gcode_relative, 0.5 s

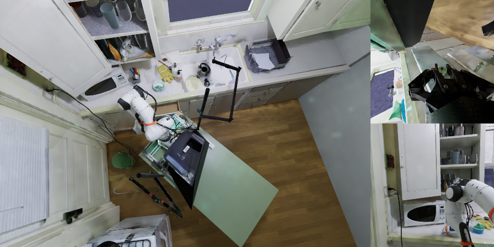R 186 -144 -148, -23 -88 -42, 28 35 -89, 32. Camera -373 123 1689, 18 -21 -96, -76 -65 0

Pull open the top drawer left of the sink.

G91 G1 X-10.1 Y8.0 Z0.0 A0.0 B0.0 C0.0 S0.0
